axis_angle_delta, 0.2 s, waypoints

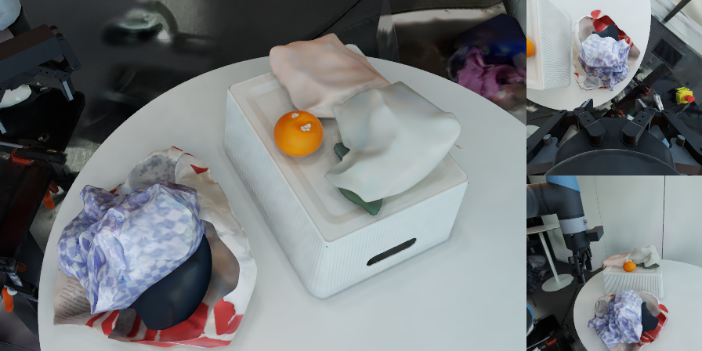R 330 5 329, 0 2 -100, -66 -75 -2, 85. Camera 726 -424 888, -12 57 -82, 98 21 0

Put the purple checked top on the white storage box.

position: 0.3 -0.4 -0.3; rotation: 0.00 0.00 -1.00 1.2
